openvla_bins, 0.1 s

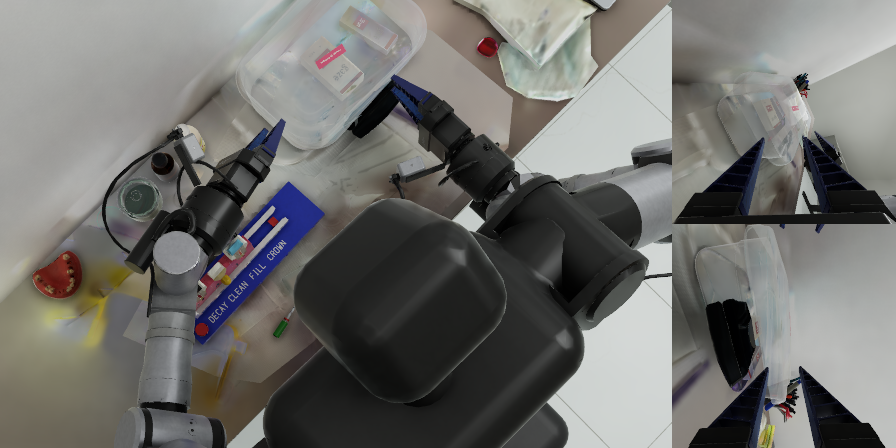R 99 -226 1381, -72 -65 24, -8 -26 -96, 45. L -104 -154 1346, 43 -81 40, 52 -14 -84, 59. Camera 1439, 0 -19 -98

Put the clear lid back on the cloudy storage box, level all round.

129 129 128 128 128 128 113 128 128 128 128 128 128 146
